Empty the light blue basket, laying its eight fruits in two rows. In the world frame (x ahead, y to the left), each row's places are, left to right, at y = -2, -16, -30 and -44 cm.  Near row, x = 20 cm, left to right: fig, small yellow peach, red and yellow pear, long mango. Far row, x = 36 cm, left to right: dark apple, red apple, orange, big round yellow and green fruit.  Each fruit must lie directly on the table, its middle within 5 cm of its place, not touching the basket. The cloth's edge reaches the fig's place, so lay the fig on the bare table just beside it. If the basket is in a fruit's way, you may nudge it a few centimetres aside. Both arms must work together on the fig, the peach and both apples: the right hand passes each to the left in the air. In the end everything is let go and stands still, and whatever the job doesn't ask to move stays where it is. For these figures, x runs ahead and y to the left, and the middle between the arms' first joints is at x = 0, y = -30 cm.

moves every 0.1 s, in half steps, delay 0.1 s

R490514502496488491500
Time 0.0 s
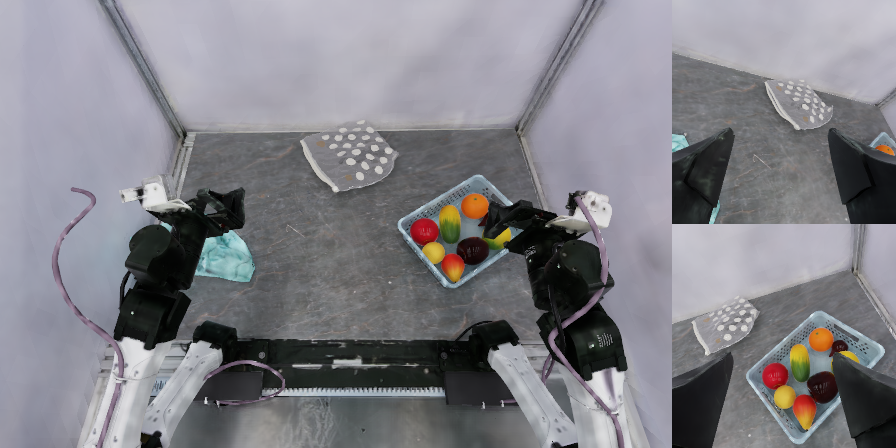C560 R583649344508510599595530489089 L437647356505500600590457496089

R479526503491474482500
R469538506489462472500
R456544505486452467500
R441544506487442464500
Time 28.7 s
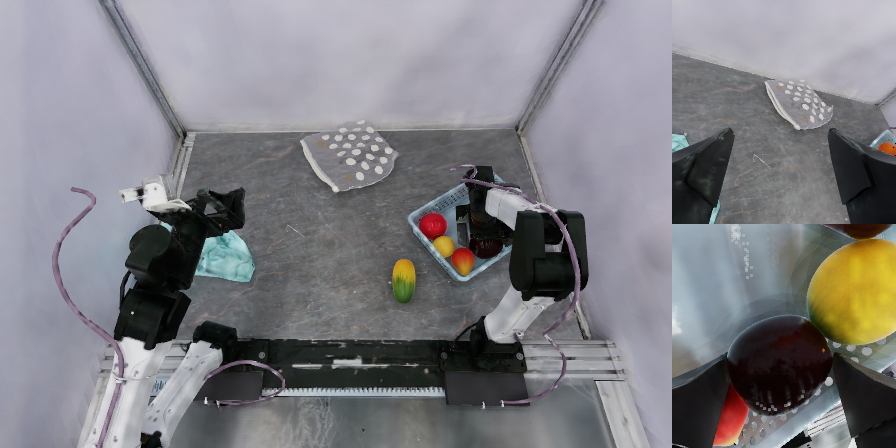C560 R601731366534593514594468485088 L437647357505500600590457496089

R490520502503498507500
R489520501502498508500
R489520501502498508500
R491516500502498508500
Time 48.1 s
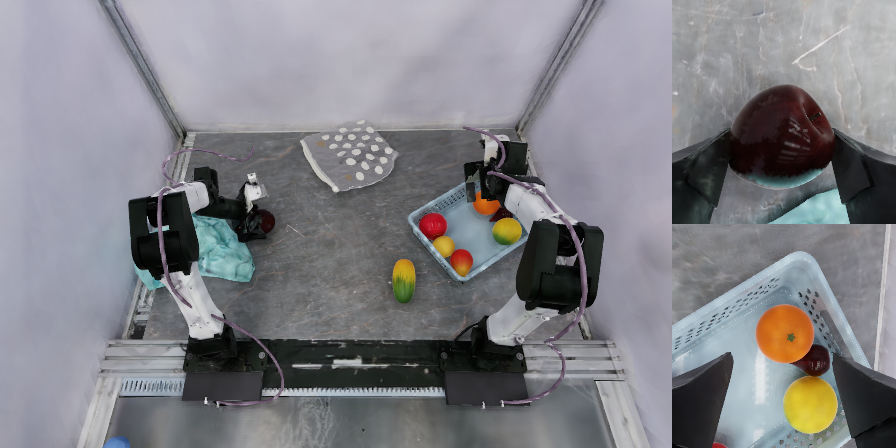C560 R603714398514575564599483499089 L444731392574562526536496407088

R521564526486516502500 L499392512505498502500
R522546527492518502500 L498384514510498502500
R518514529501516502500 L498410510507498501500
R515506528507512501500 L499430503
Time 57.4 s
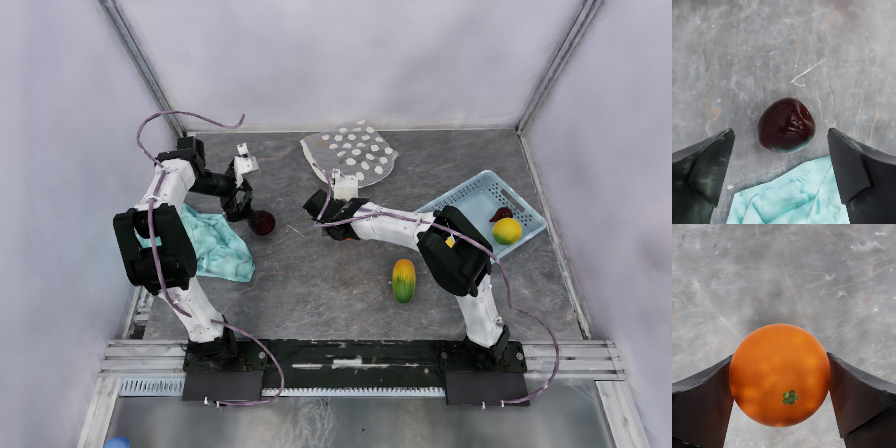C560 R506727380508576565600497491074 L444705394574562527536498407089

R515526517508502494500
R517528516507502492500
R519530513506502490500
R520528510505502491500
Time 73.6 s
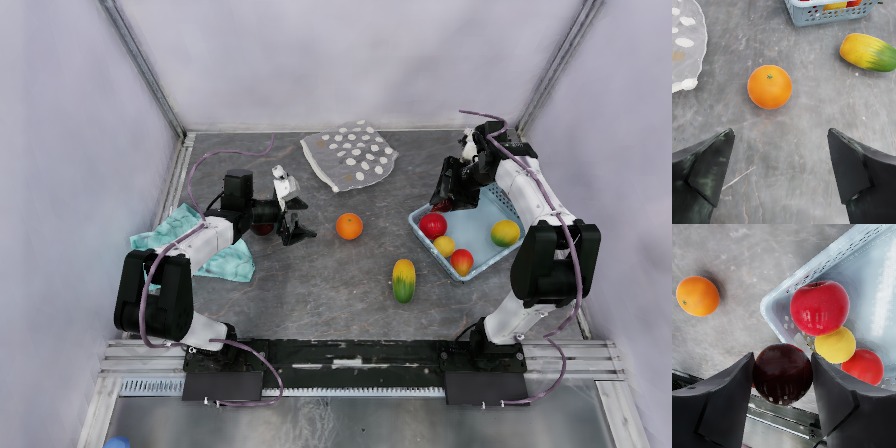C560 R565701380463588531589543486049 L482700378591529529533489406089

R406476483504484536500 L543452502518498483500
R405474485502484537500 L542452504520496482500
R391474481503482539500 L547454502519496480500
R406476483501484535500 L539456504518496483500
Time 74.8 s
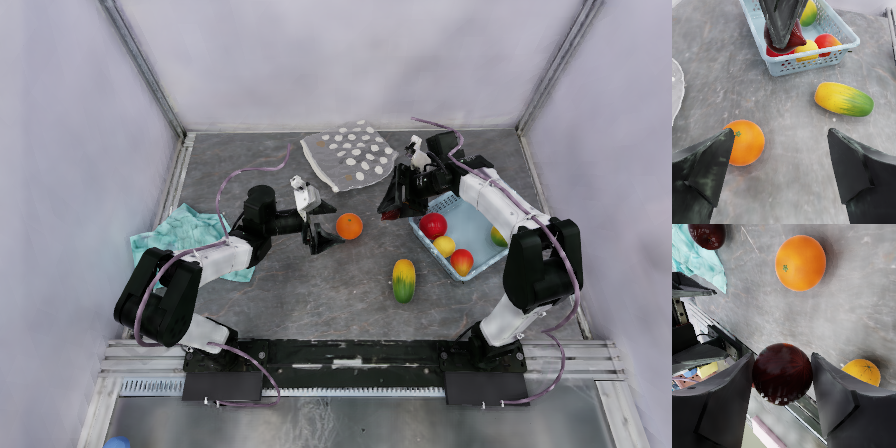C560 R529697373430569519571570507049 L500695370596510527528491404089

R447494487493488523500 L520472510512494488500
R455496490494490520500 L517472512512494488500
R460498490493490519500 L514474511511494490500
R464498488493492519500 L513476509511494490500
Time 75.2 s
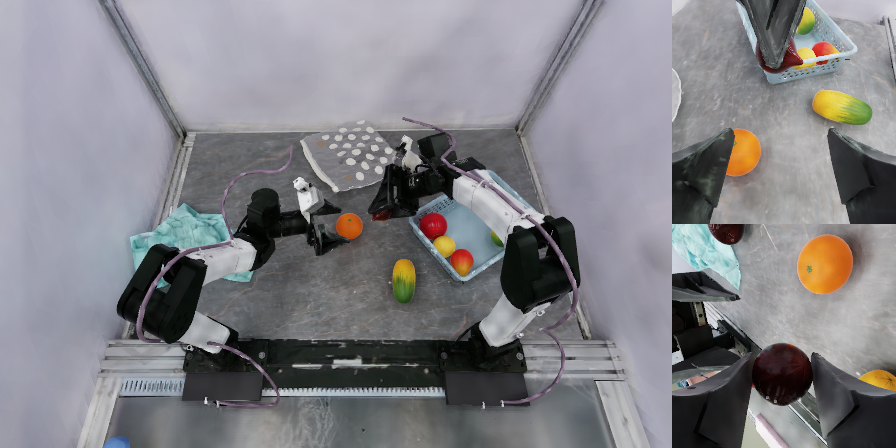C560 R523697372426565516566574509049 L502694370596507527527491404089

R464498488492492517500 L512478507509494491500
R465498488492492517500 L512478507509494491500
R468498489492492515500 L511480508509494491500
R475498490493492514500 L507480510509494491500
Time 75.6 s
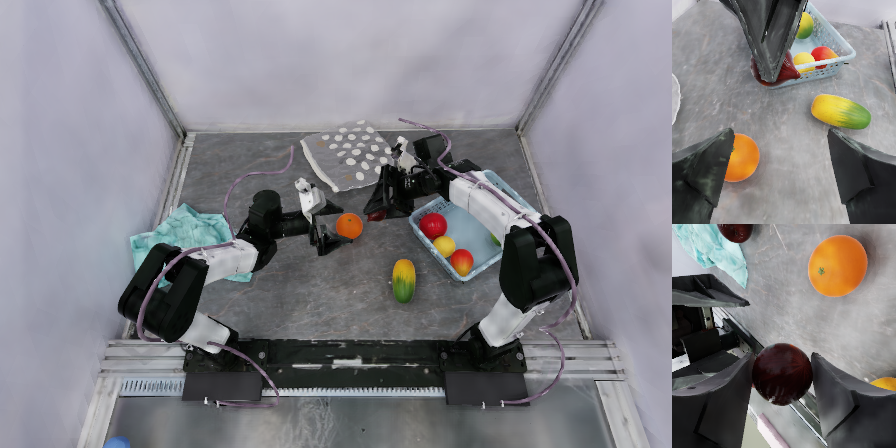C560 R520696372423562515564576511049 L504693369596506527527491404089

R480500490493494512500 L505482511510494493500
R484500490492494511500 L503482512508494494500
R484500490492494511500 L503482512508494494500
R484500490494494510500 L505482511508494494500
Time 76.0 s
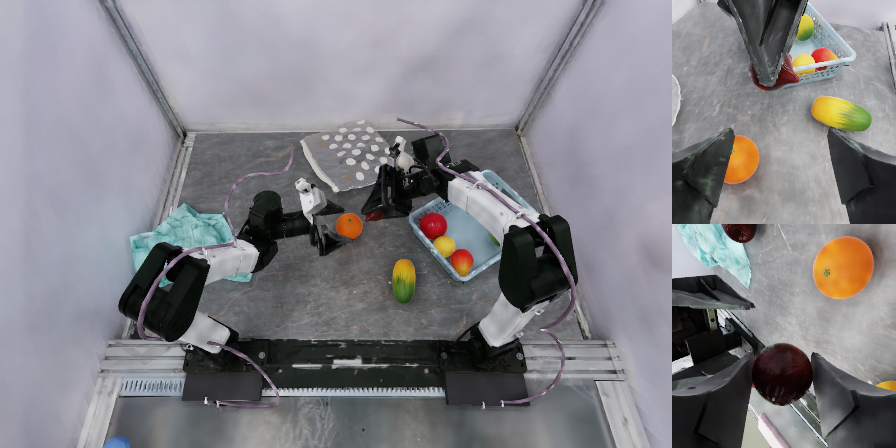C560 R519696372422561515563577511049 L504693370596505528528491404089

R484500490494494510500 L504482509508496494500
R487502491494494510500 L503486505506496495500
R490500494494496507500 L500492504
R496500495 L501496502
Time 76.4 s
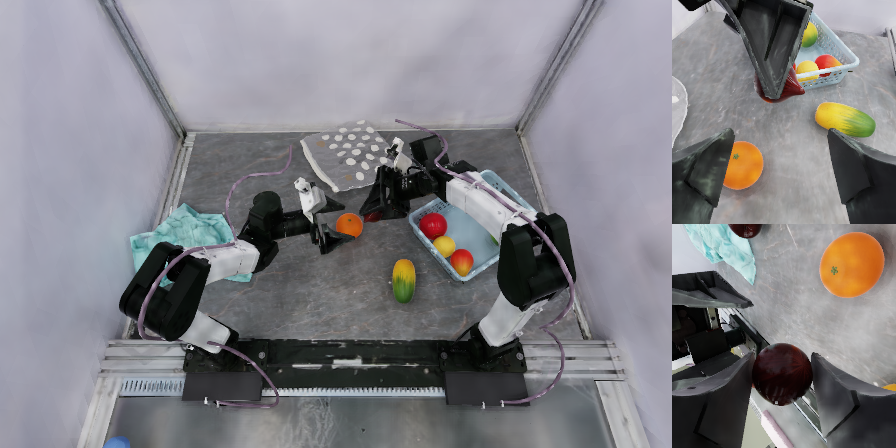C560 R518696371420559512560579510049 L505691370596502529529493405089

hold
hold
hold
hold
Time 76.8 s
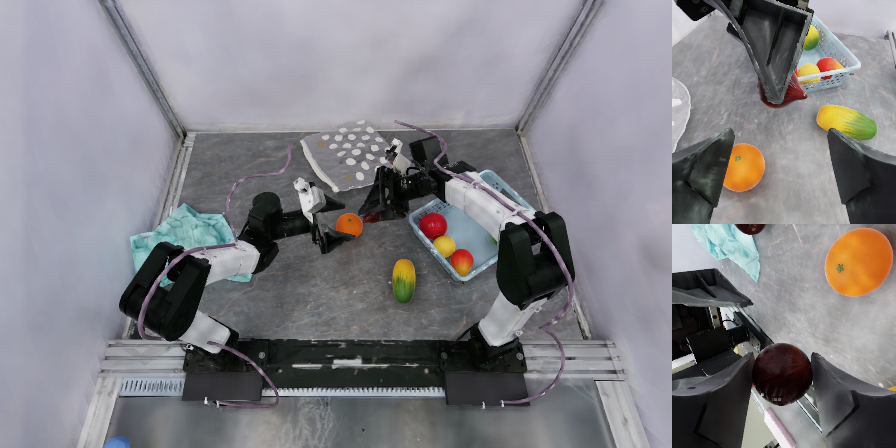C560 R517696371419558510559580509049 L505690371595501530530494405089

L516502501493492499500
L532500502486484498500
L548500508481478498500
L551498518480474496500
L535496528486476498500
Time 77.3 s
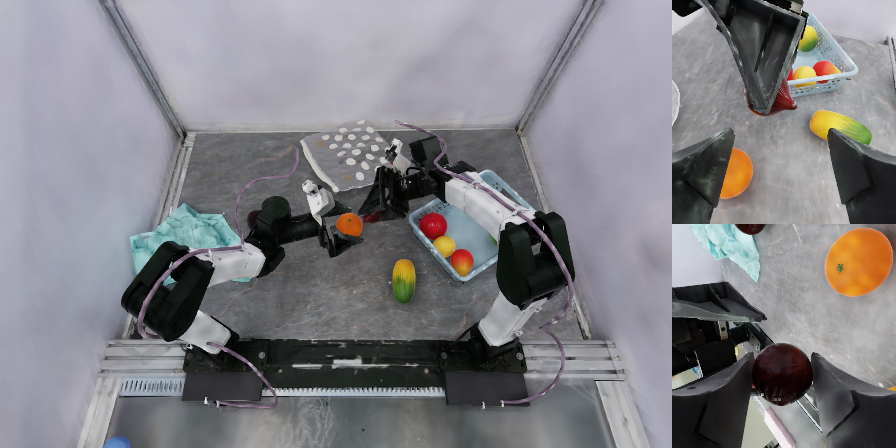C560 R517696371419558510559580509049 L510692368594502533533488406089

L531488536492480497500
L527480538498486496500
L530480535501492497500
L531482528
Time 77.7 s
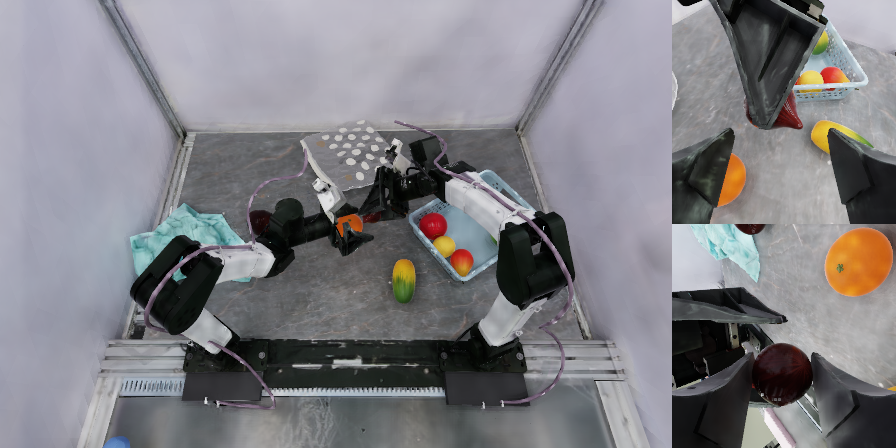C560 R517696370419558510559580509049 L514694371591505540541483410089

L525482521
L525480519
L522480518
L525478519
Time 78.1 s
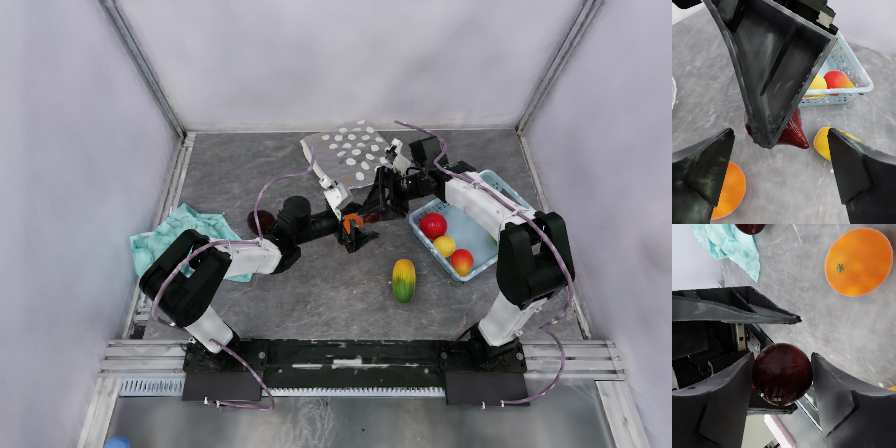C560 R517696370419558510559580509049 L517694373591505541541483411089

L521478517
L516478515
L510480513
L508480512
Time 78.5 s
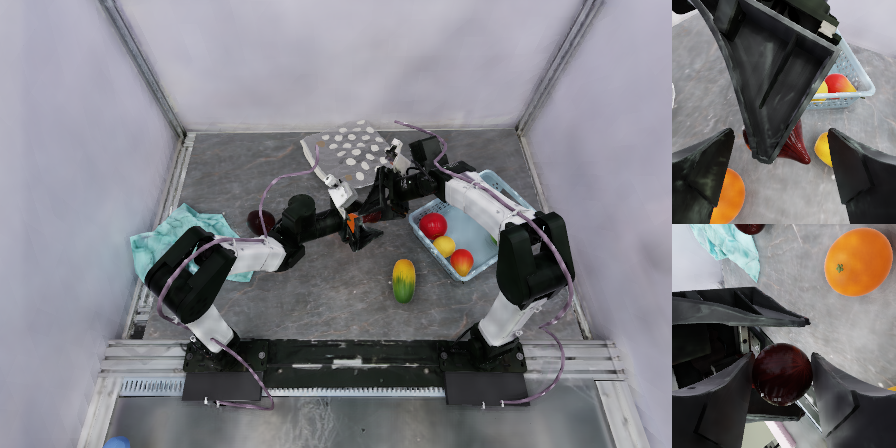C560 R517696371419558510559580509049 L520694374591505541542483411089

L508478512
L506480508
L503490505
hold
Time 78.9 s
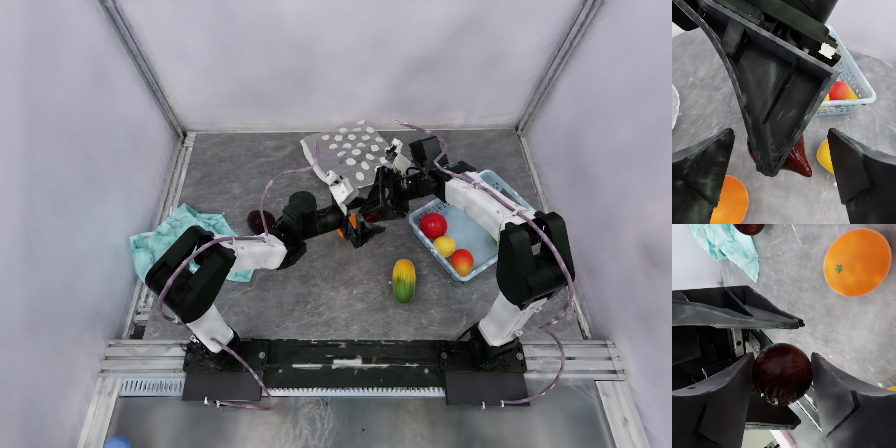C560 R517697371419558511559580509049 L521691375591503542542484410089

hold
hold
hold
hold
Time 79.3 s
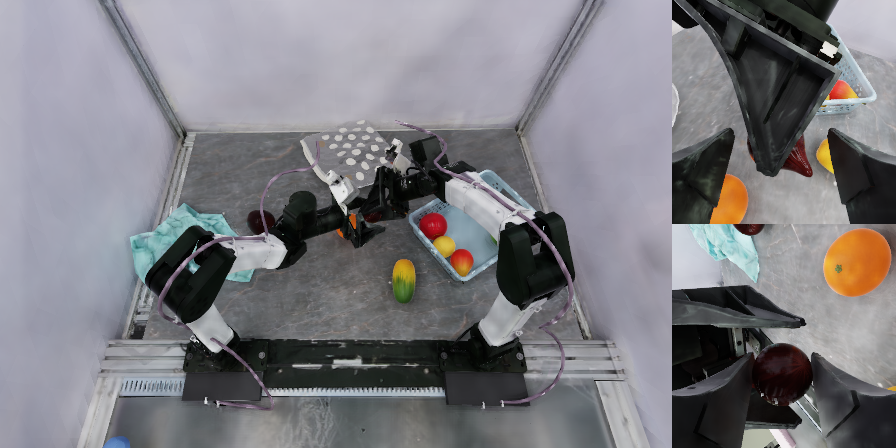C560 R517697371419558511559580509049 L521692375591504542542484411089

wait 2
L500498500502500499494
L500498500502500499494
L500498500502500499488
L500498500502500499488
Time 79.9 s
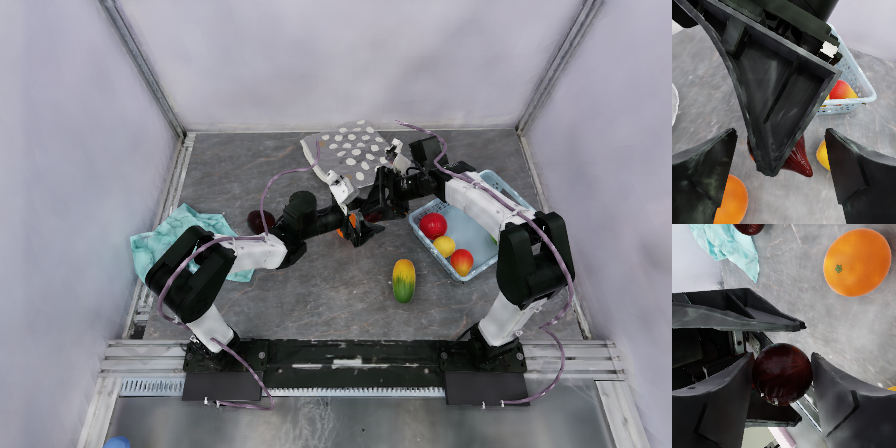C560 R517697371419558511559580509049 L521692375591504542542484411083

L500498500502500499488
L500498500502500499488
L500498500502500499488
L500498500502500499488
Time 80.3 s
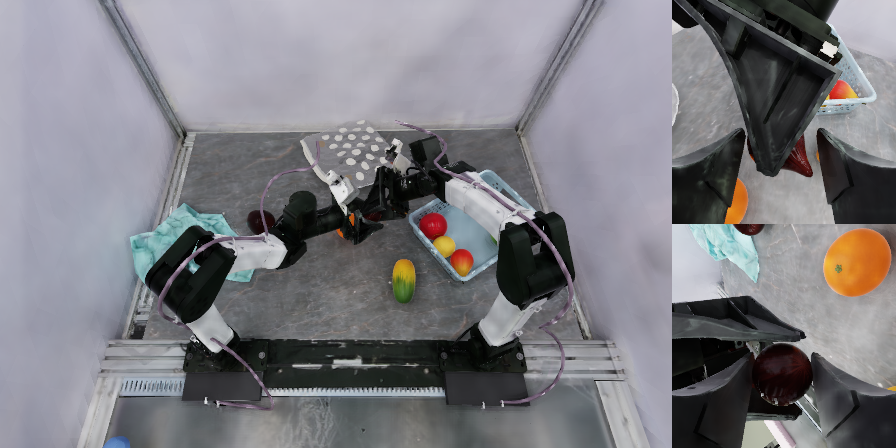C560 R517697371419558511559580509049 L521692375591504542542484411066

L500498500502500499488
L500498500502500499488
L500498500502500499488
L499498498500500500488
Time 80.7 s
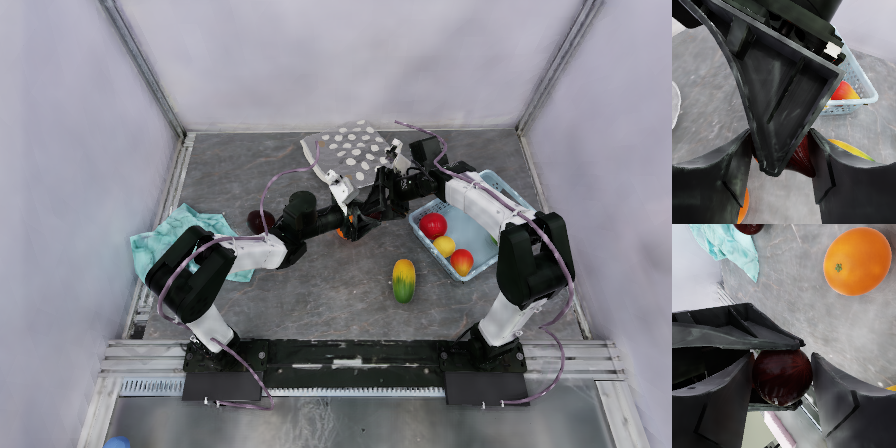C560 R517697370419558510559580509049 L520692376590504543543484411050

L501500497500502500488
L499500498500502500494
L501498497500502500494
R499500503502500499522 L501498497500502500494
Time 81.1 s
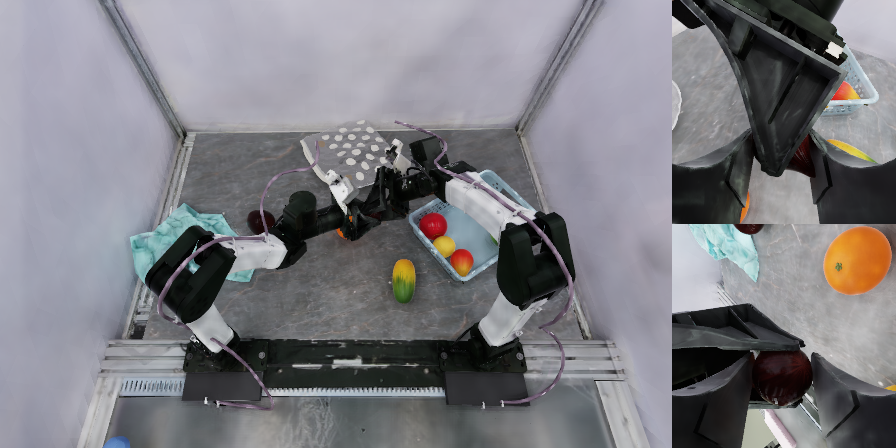C560 R517696370419558510559580509049 L520692376590504543543484411048

R499500503502500499522 L499500498499502498504
R499500503502500499518
hold
hold
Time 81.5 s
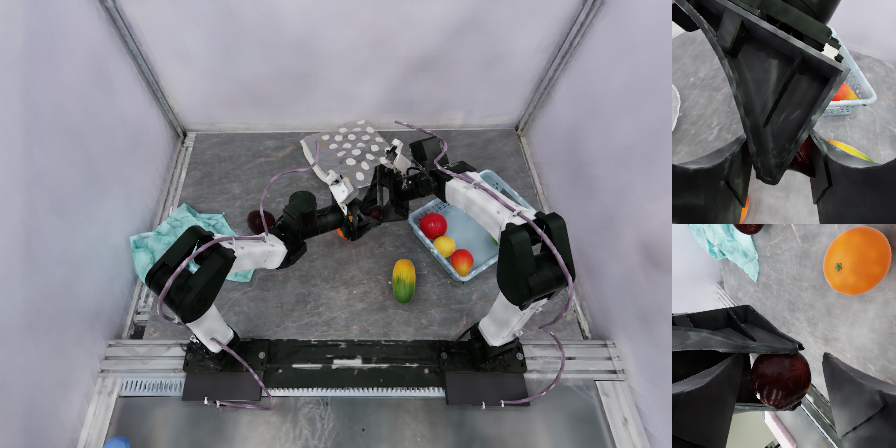C560 R517696370420558510559580509070 L521691376591503542542484410048

L498504501
L498506501
R508492503 L500506500
R516484506 L500504500
R528474509 L471504490495496504500
R536464510 L443504478492492506500
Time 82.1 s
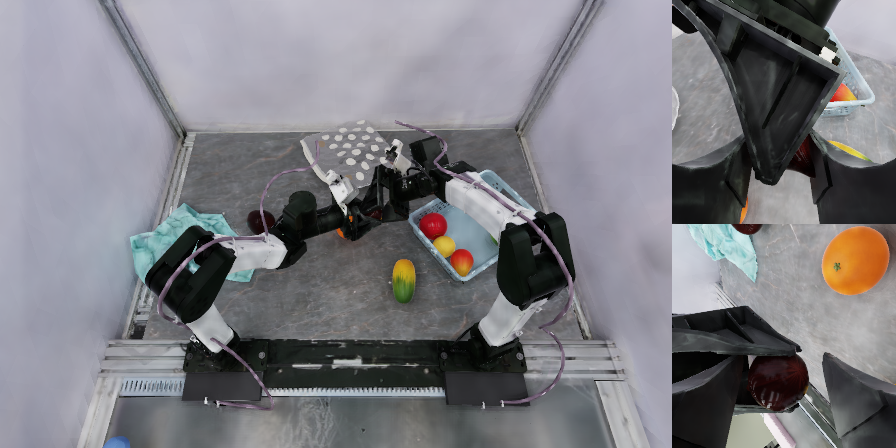C560 R518697370420559510560580509070 L521691375591502541541484410048

R534464511 L440504475493492508500
R537464507500498500500 L425500473486488513500
R537464498497494499500 L423502472480484518500
R539464497496494497500 L417518470474482521500
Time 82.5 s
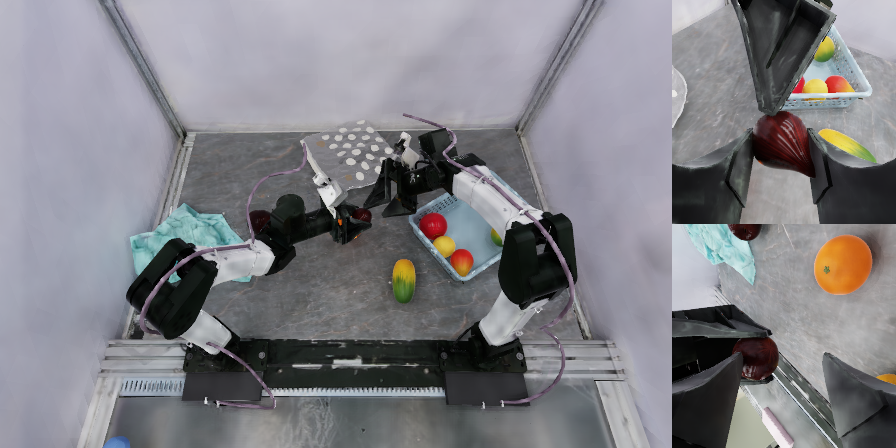C560 R522694373421560513561579509070 L514690373590504544544483412048

R545470497497494493500 L408532468470478525500
R549480492495494489500 L403548468464474531500
R549490488492494488500 L406560469462474531500
R554502488491496486500 L402562467460474532500
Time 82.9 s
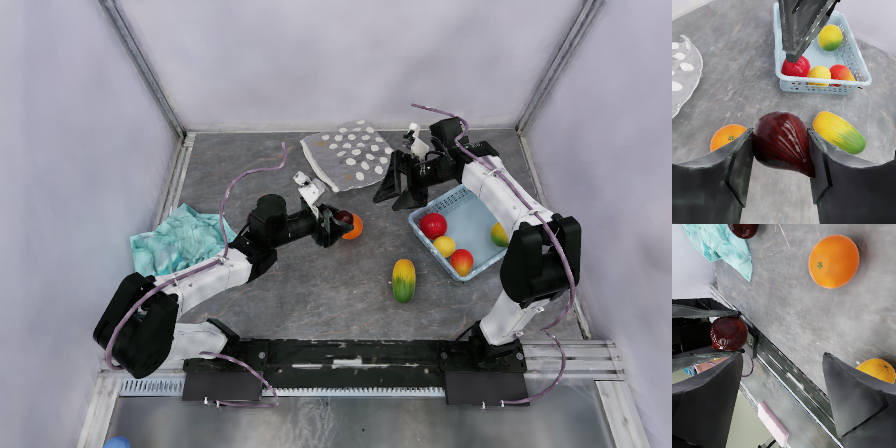C560 R529688374423563513564576512070 L501687369585514551553479418048

R558514486490498485500 L399564464458474533500
R554520488490498485500 L403566464460476532500
R554524488491498482505 L400562461460476532500
R554524488494498483505 L399554459460476532500
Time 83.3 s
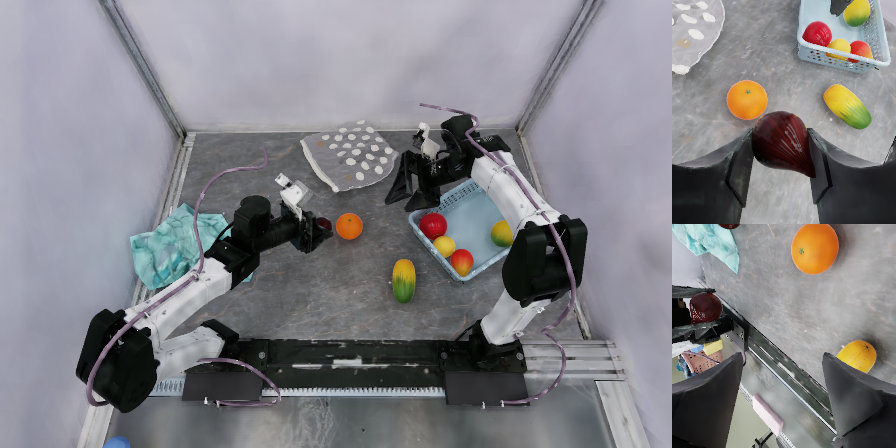C560 R536688372427567511568572511071 L488691365576530558565474429048

R552524489494498483500 L406546460464478531500
R553526486494498483500 L404534461466478531500
R555526485494498483500 L403526459468478531500
R551526482492498484500 L407524462472480529500
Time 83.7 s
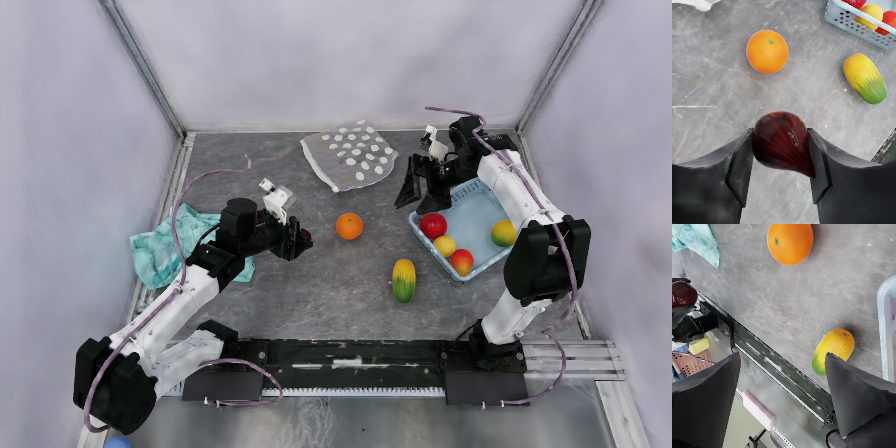C560 R542690371432573511574567512075 L474696361564547560576471442048

R555526481492498484500 L403524458470480530500
R556528478491498482500 L403526453468482531500
R552528475492498484500 L408522455469484528500
R554530474491498482500 L406522451469484528500
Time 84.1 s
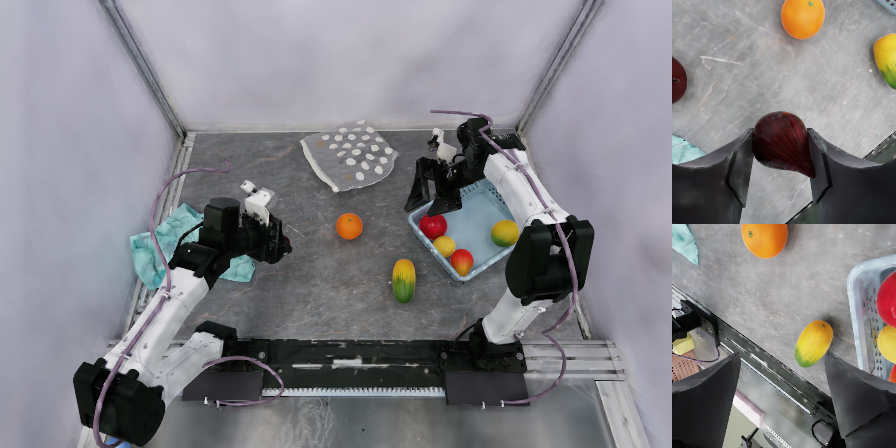C560 R549693371438577511578561512075 L460698357551561560585473455048

R555532472491498482500 L405522448467484529500
R553526473492500484500 L412520449469486528500
R555524472492500484500 L411524447469486528500
R555524472492500484500 L413532446466486527500
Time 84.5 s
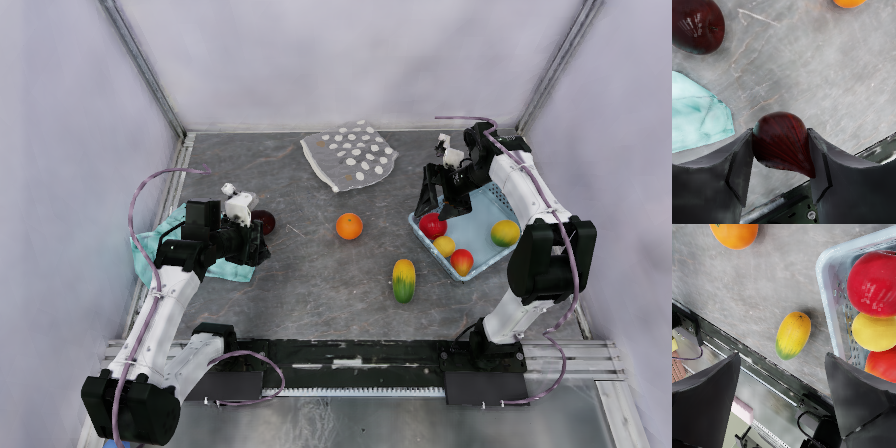C560 R556697369444582510583555512075 L447700353538573558592477469048

R551522472492498484500 L417536446466486527500
R553524471492498484500 L423550450465486528500
R554524470491498482500 L430558451466486527500
R552522469492498484500 L437560457467488524500
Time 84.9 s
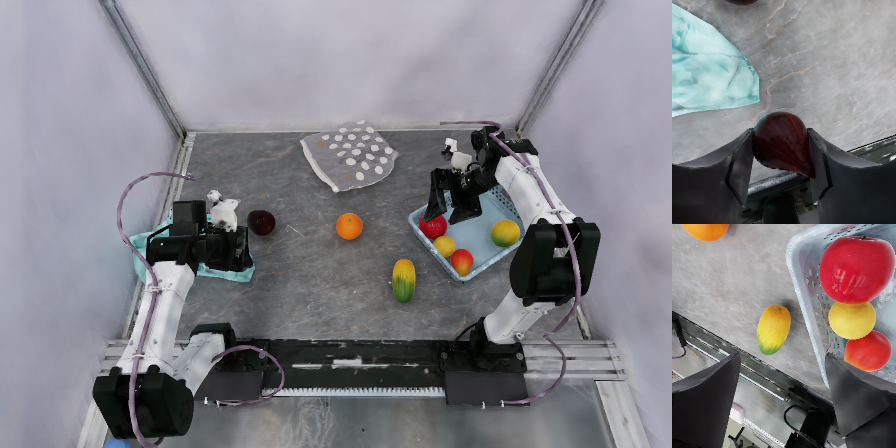C560 R562699368450586510586549512075 L435705349524583551597483481048

R554522470492500484500 L448580456465484525500
R555524467492498484500 L460598457461484525500
R552522469490500485500 L469596462465484523500
R558524468491498482500 L476594474467482524500
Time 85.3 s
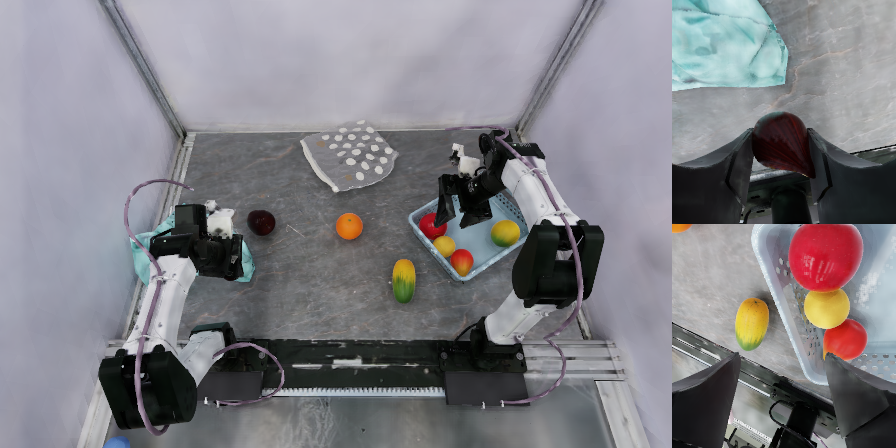C560 R569702366457590510590542512075 L428716345512591540599491491048

R558524468491498482500 L483584484474480524500
R550522470490498485500 L488568488481484520500
R550522470492498484500 L490558487487488515500
R548520471492498484500 L489546490494492512500
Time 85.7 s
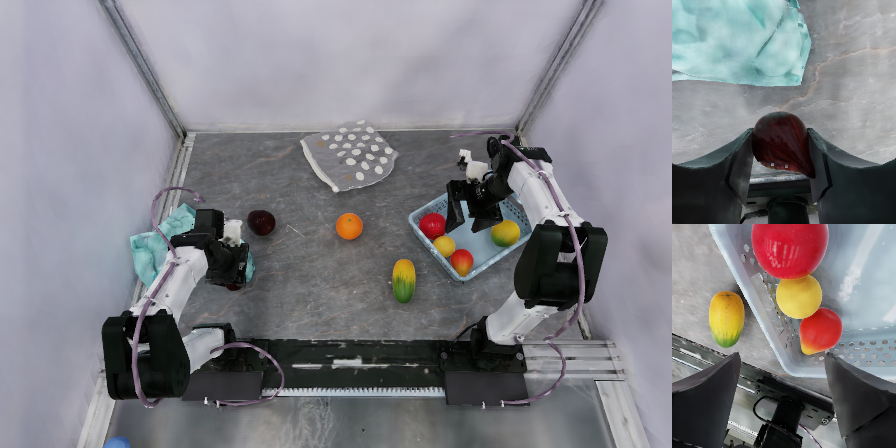C560 R576705364464593509593535512075 L426728343502596528600499499048

R548520471493500486500 L492544488495496509500
R538514478493500490500 L495534485494498505500
R533514482494500492500 L495526485494500505500
R528512485496498491500 L495518485494500505500
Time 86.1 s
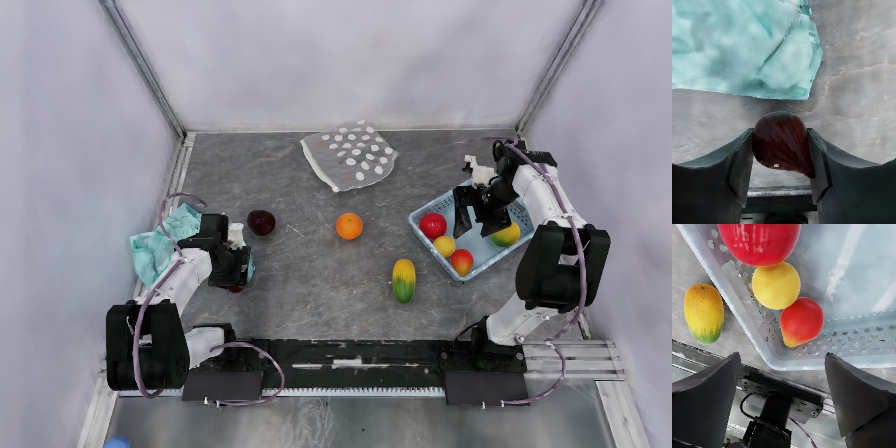C560 R582707362469595507595530512075 L426733344499596529600501501048

R527514483494500492500 L496518482493500503500
R527514483494500492500 L495520476491500504500
R526512485497500493500 L497520475490500502500
R526512485497500493500 L496518473488500503500
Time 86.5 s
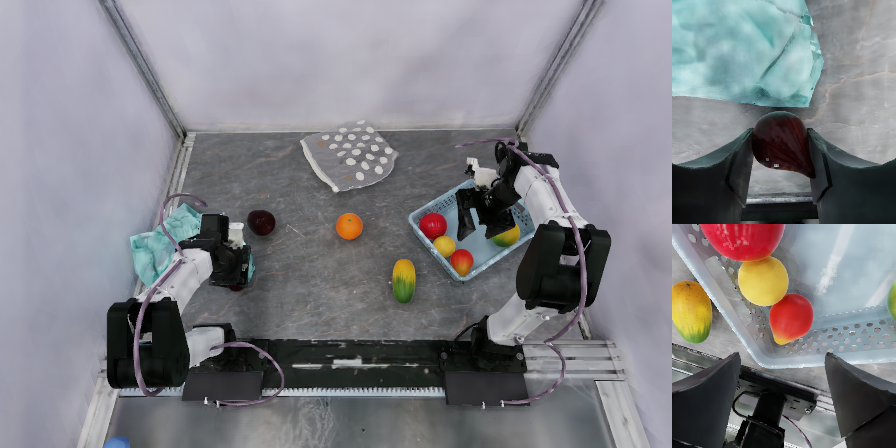C560 R584709361473596506596526513075 L426734345499595531600501502048

R524510486497500493500 L497518475488500503500
R520508486496500495500 L496516473488500503520
R515506489 L496514473490500502520
R510504489 L496512473490500502517
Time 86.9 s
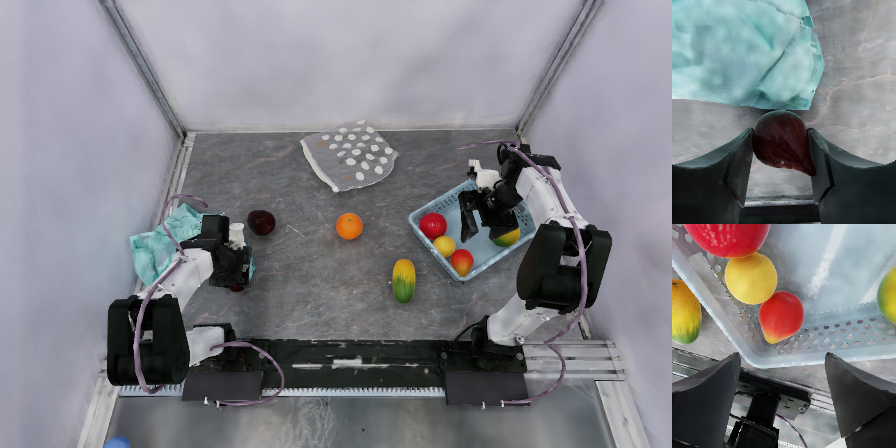C560 R587710360475597506596524513075 L426734345499595530600501502050

R507504488 L496512473490500502500
R507504488 L496510473489500505500
R507504488 L497510475491500504500
R506504488 L497506479493500503500
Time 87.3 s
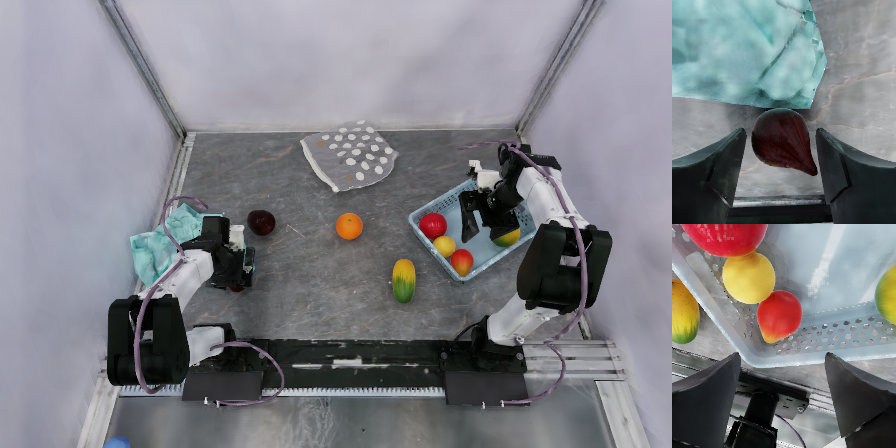C560 R587710360476597506596523513075 L425735344498596530600501502067

R503502492 L499504483492502502500
R501500493 L500500487
R499500494 L501498493
R499500494
